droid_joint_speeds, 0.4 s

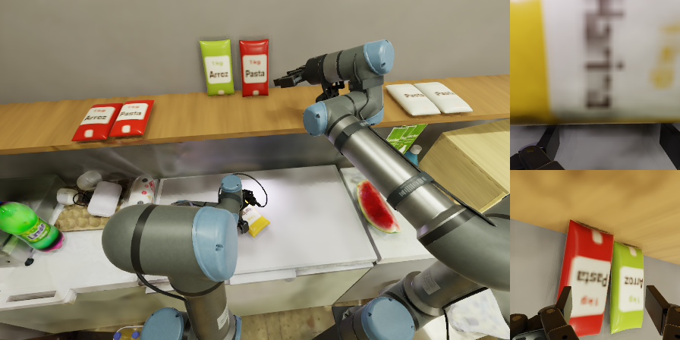R joints -65 -92 -83 -34 108 -191, 632 -59 600, 61 64 -47, -72 69 0, 66. L joints -96 -103 -130 -37 90 42, 416 126 18, 0 0 -100, -75 -66 0, 87. Camera -97 59 973, 66 -2 -75, -4 -100 0

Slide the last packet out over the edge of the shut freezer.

[0.00, 0.00, 0.00, 0.00, 0.00, 0.00, 0.25, -0.02, -0.04, 0.05, -0.01, 0.00, 0.11, 0.01]
